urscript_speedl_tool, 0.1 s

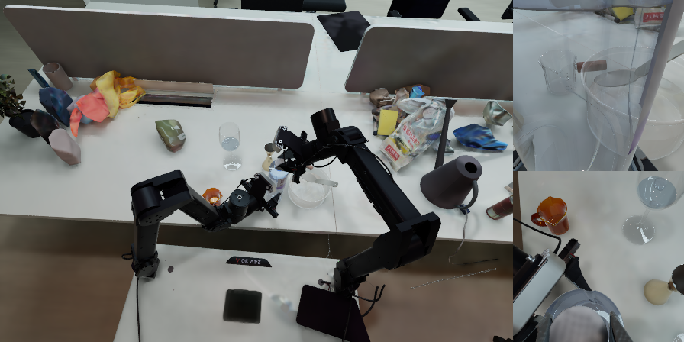R 86 665 440, -69 71 15, 23 1 97, 32. L 80 808 434, 73 22 65, 67 0 -75, 55. Camera 897, 2 85 53, 100 -2 0

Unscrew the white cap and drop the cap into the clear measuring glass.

speedl(in_tool([0.006, 0.002, -0.010, 0.22, -0.01, -0.23]), a=5) # right
rq_move(203) # right
speedl(in_tool([0.000, 0.000, 0.000, 0.00, 0.00, 0.00]), a=5) # left
rq_move(139) # left
